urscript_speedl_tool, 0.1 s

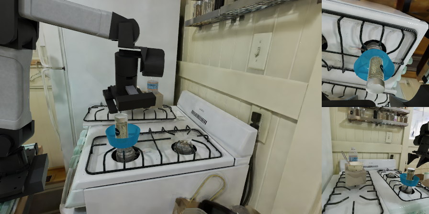R -119 183 525, -8 96 27, -90 5 -44, 63. Camera 367, 1 31 95, 100 -4 0

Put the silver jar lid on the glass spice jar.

speedl(in_tool([-0.029, -0.001, -0.058, 0.23, 0.15, -0.14]), a=5)
rq_move(38)
